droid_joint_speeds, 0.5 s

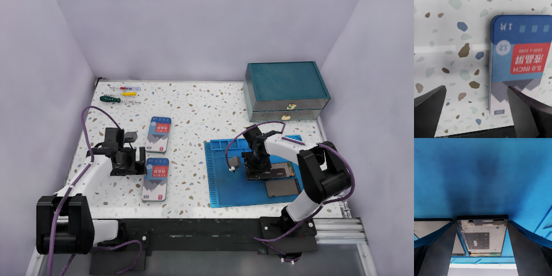R joints 20 93 47 -45 0 -71, 229 -254 20, -1 0 -100, 100 2 -1, 69. L joints -5 75 42 -35 7 -3, 242 261 65, 35 -16 -92, -8 -99 14, 80. Camera -158 30 957, 51 -6 -86, -8 -100 2

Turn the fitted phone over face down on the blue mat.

[-0.02, 0.07, 0.11, -0.05, 0.00, -0.01, 0.32, 0.00, 0.00, 0.00, 0.00, 0.00, 0.00, 0.08]
